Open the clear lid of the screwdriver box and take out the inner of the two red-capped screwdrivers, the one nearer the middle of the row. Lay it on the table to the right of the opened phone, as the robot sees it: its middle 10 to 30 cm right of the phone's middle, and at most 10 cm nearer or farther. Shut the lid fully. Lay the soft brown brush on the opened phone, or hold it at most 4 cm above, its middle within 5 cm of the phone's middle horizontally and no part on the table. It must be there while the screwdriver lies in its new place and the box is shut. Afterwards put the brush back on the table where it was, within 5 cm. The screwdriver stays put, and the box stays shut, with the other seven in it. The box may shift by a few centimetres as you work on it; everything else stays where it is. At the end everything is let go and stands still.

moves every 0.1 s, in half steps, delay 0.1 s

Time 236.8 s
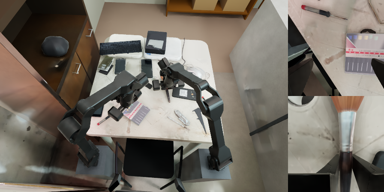C560 R535714385498598519599500513014 L475683334482598500556511582086

hold
R502504498
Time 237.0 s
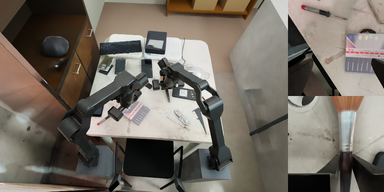C560 R535714386498598519599500513014 L475683334482598500556511582086

hold
hold
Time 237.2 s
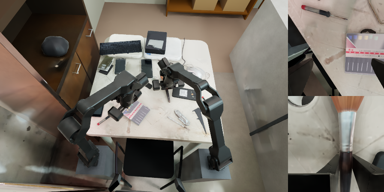C560 R535714385498598519599499513014 L475683334482598500556511582086

hold
hold
R498500498500498500521
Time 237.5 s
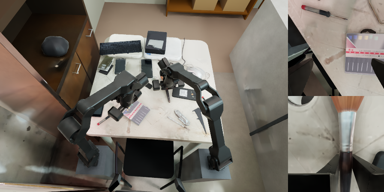C560 R535714385498598519599499513014 L475683334482598500556511582086

R500500500498500500521
R500498500500500500515
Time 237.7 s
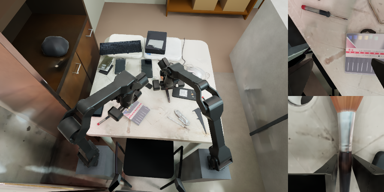C560 R536714386499598519599499513038 L475683334482598500556511582086

hold
R500486498
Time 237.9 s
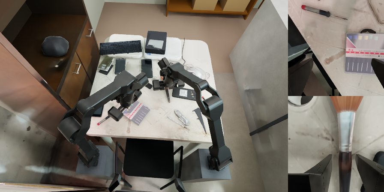C560 R536714385498598519599499513032 L475683334482598500556511582086

R502472494
R509434488
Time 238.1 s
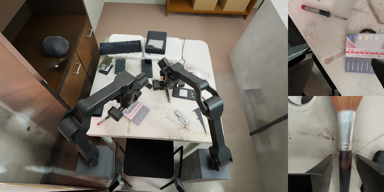C560 R536712385498598519599499513032 L475683334482598500556511582086

R517406479
R527394473
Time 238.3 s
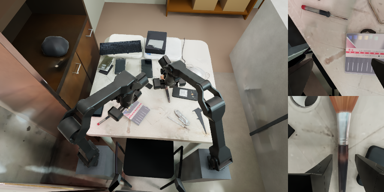C560 R537706384498598519599499513032 L475683334482598500556511582086

R535398468
R529430475
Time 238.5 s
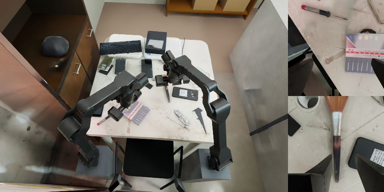C560 R540695381498598519599499512032 L475683334482598500556511582086

R519456483
R510482492
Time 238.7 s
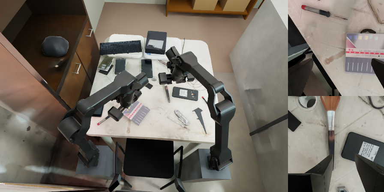C560 R543688379499598520599499512032 L475683334482598500556511582086

R502492496
R500498500
